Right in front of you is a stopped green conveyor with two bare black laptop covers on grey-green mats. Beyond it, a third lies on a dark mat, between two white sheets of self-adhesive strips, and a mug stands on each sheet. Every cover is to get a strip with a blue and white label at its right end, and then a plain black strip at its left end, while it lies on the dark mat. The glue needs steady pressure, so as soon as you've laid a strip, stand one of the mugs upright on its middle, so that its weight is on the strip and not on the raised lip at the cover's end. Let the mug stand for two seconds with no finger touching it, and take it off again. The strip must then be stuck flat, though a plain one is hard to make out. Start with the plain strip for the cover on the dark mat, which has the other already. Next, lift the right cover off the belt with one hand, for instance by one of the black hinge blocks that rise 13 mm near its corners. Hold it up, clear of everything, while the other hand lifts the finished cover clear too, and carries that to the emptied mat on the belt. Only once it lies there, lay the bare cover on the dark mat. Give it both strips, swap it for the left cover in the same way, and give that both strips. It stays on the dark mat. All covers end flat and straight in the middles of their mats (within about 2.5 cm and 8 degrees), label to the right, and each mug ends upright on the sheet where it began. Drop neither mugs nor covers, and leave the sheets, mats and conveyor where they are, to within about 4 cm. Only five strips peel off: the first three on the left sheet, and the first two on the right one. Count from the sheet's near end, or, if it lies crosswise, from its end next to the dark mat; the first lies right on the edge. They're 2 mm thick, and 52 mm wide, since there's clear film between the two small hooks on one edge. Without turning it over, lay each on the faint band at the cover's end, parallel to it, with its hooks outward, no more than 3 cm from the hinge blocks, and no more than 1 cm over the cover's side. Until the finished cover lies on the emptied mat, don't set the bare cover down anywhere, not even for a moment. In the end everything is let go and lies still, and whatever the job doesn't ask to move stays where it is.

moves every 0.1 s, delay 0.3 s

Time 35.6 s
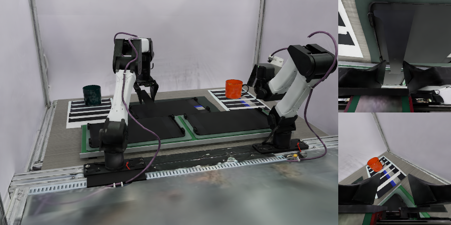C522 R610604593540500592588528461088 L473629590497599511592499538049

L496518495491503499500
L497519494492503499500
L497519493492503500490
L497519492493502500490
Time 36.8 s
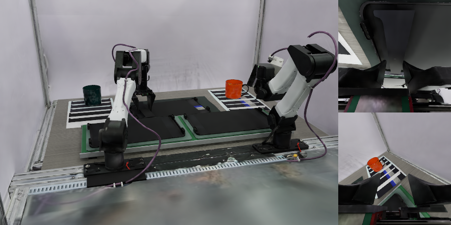C522 R610604593540500592588528461088 L471638590499600500593501537049

L498508498498501500504
L498508498
L499507498498501500490
L499507498
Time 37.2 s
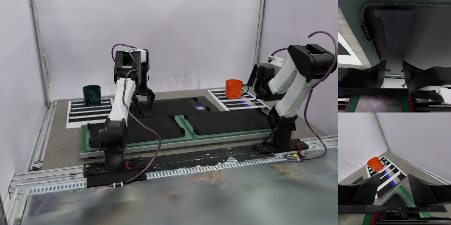C522 R610604593540500592588528461088 L471639590499600500593501536049

L500505498498500500504
L501502499
L501499499500500500490
hold
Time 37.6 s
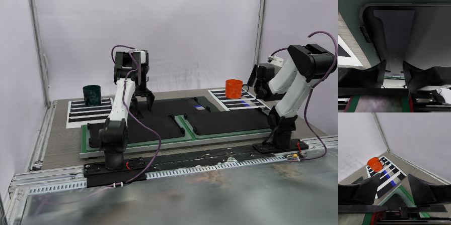C522 R610604593540500592588528461088 L470641589499600498593501536049

hold
L501499499500500500504
hold
L501499499500500500490
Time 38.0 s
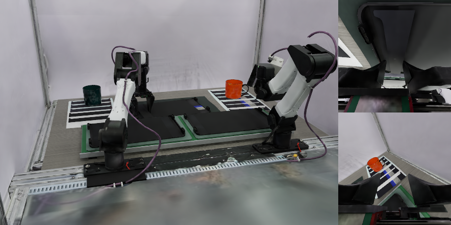C522 R610604593540500592588528461088 L470641589499600498593501536049

L500499499500500500514
L500499499500500500508
L500499500500500500506
L503499501
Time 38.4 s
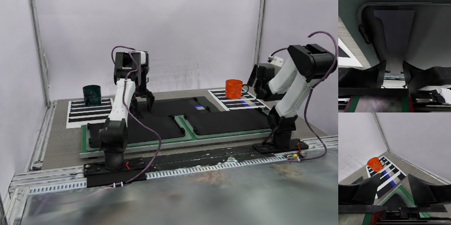C522 R610604593540500592588528461088 L470641589499600498593501536050

L503498501
L502499501
L502498501
L503486501503500500500
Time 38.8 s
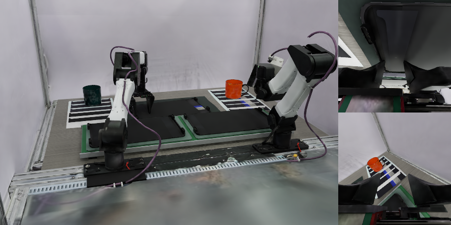C522 R610604593540500592588528461088 L469641589500600497593501536057

L503473502505500500500
L503454502509500500500
L502435503512500500500
L487432512517499502485
L473438518519499505485
L466453519517498506490
L457467523516499508500
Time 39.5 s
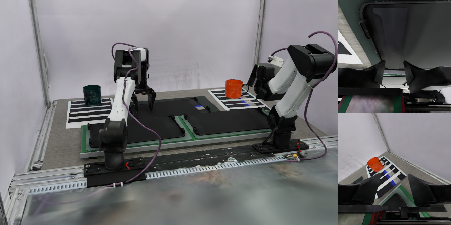C522 R610604593540500592588528461088 L471632590501600504594498534053

L451475528516499509500
L452476529516500509500
L452474531519500509500
L452471533521501509500
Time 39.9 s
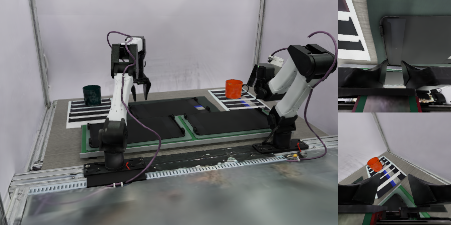C522 R610604593540500592588528461088 L464624594496599515594498535042

L454470532522501509500
L452468533524501509500
L450468535525501509500
L453469535525501509500
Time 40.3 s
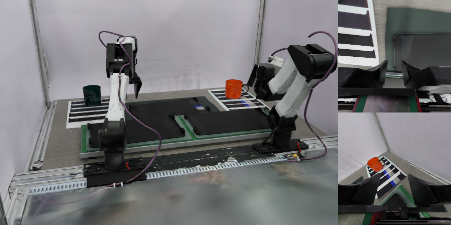C522 R610604593540500592588528461088 L452623600491596525594500535042

L451468538526501510500
L450467538527501510500
L453466537526501510500
L453464537526501510500
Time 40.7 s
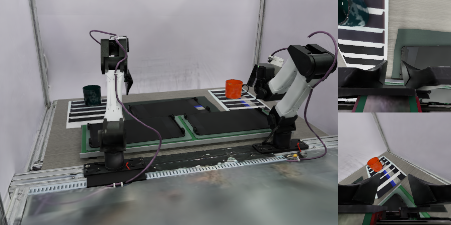C522 R610604593540500592588528461088 L441621606486591540594499535042

L456462535526501509500
L461462532524501509500
L466463528522501508500
L475463524519501506500
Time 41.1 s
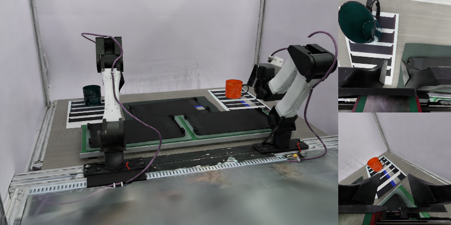C522 R610604593540500592588528461088 L428621613480581555594500534042

L478464521516501505500
L480464519514501504500
L480465517513501504500
L479466517512501503500
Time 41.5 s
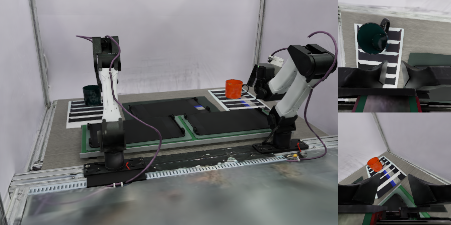C522 R610604593540500592588528461088 L423619617477576561594501534042

L479466518512501503500
L480466519512501503500
L481471518511501503500
L483478516509501503500
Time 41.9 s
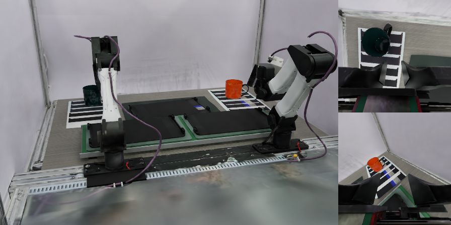C522 R610604593540500592588528461088 L420617618477573564594501534042

L485481515508501503500
L487484514508500502500
L488486513507500502500
L488488512507500502500
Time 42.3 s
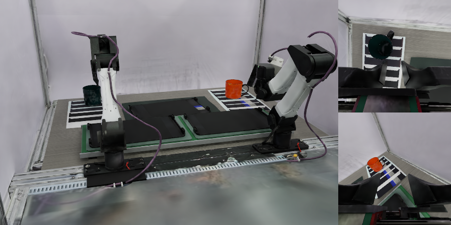C522 R610604593540500592588528461088 L418613620476571567594500533042

L488488512507500502500
L489489511506500502500
L492492508504500501500
L497495505
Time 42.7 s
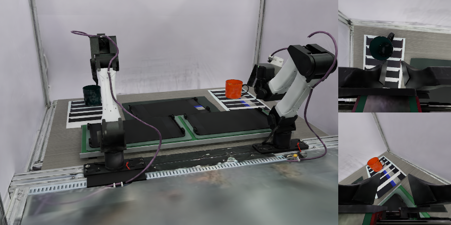C522 R610604593540500592588528461088 L417612621476568569594500533042

L501500502
L502502500
L502502499
L502501499
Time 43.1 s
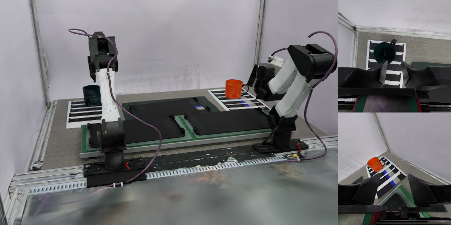C522 R610604593540500592588528461088 L415609623475566571594500533042

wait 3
L497504508
L494508517
L492518523
L493530518497500499500
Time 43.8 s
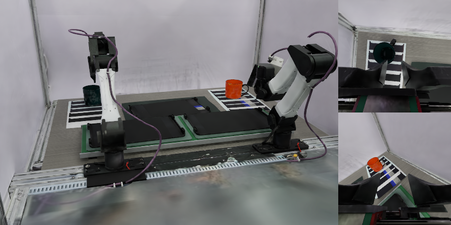C522 R610604593540500592588528461088 L415610624475566571594500533042

L496533510495500499500
L498530504495500499500
L498521502
L498515500
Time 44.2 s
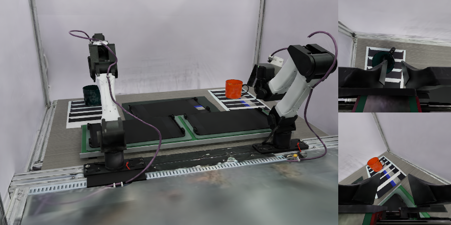C522 R610604593540500592588528461088 L412615632475564572594500533042

L499512501
L498512501
L498515501
L499520500
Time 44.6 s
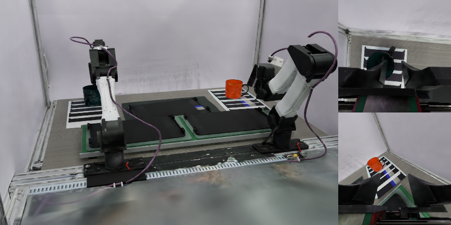C522 R610604593540500592588528461088 L412620633475566571594500533042

L499523499
L499525498
L499522498
L499517498
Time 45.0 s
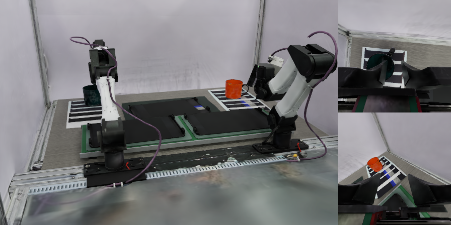C522 R610604593540500592588528461088 L412620634475565572594500533042

L499513499
L499512498
L499512498
L499512498
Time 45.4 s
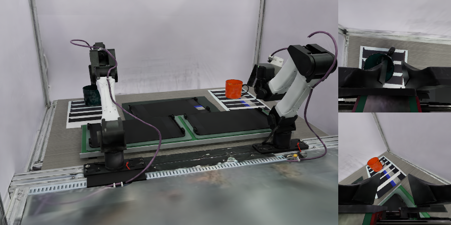C522 R610604593540500592588528461088 L412623634475565572594500533042

L499511498
L499508498
L499505498
L499501499
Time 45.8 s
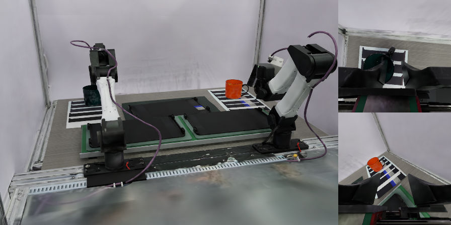C522 R610604593540500592588528461088 L412625634475566571594500533042

hold
L499497500
L500497500
L500497501
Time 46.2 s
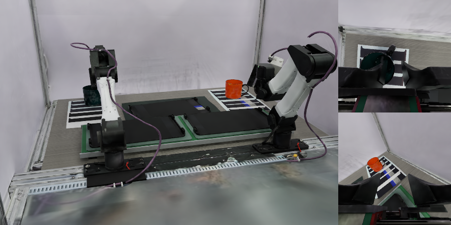C522 R610604593540500592588528461088 L412627633475567570594500533042

L500497500
L500497500
L500497500
L500497500
L500497500
L500497500
L500497500
L500498500
L500498500
L500498500
L500498500
L500498500
L500498500500500500460
L500498500501500500460
L500498500501500500472
L501498501501500500493
L502498501500500500493
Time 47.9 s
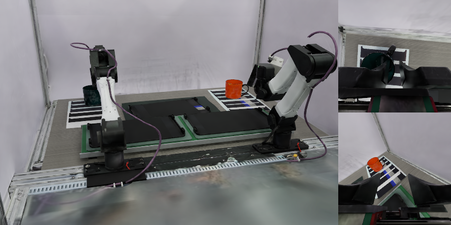C522 R610604593540500592588528461088 L411627633475567570594501533008

L502498501500500500493
L502485500
L501472498
L501452497504500501493
L500436499508500502494
L515435492506500501494
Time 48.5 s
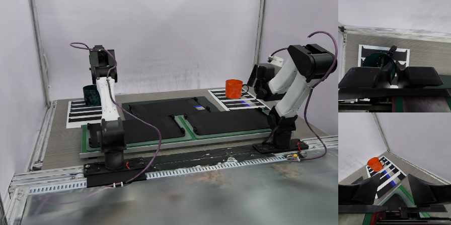C522 R610604593540500592588528461088 L412624632476568569594500533007

L530426486503500501494
L527426490506499501494
L522431496508499502494
L524444494509498503494
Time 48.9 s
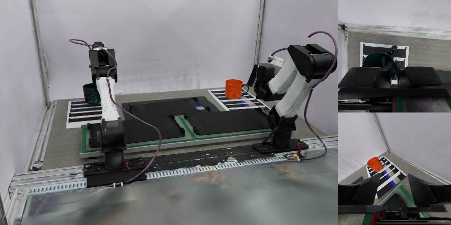C522 R610604593540500592588528461088 L413622629477572566594500533007

L526458488507497503494
L533467482506496503494
L526465491508497503494
L529462497512497503494
